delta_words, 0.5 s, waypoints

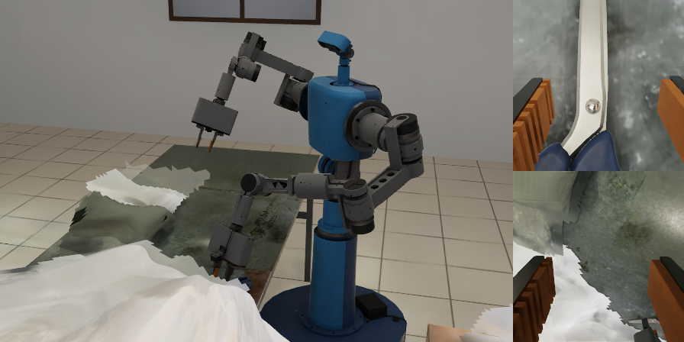R -177 597 1879, -34 90 -29, 92 38 8, 36. L -106 868 1469, -30 91 -29, -68 0 73, 40. Camera 904, 0 34 94, 100 0 0

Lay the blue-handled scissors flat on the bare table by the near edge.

R right 0 close 1 L down 3 near 4 tipaway 0 close 1
